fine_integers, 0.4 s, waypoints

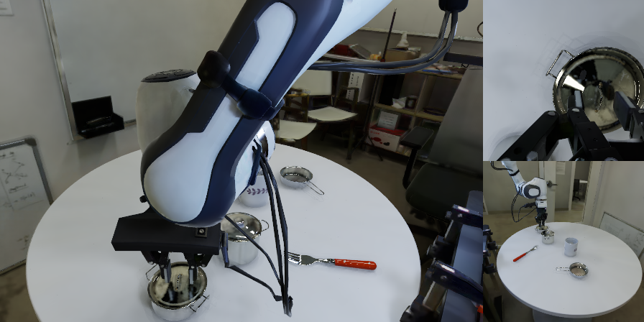R 550 284 60, 0 0 -100, 79 61 0, 37. Camera 241 534 488, 54 -71 -46, -78 -62 5
54968,28382,6028,-13907,-28140,26,3706

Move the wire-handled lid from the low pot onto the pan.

55178,28514,5866,-13818,-28218,-15,0
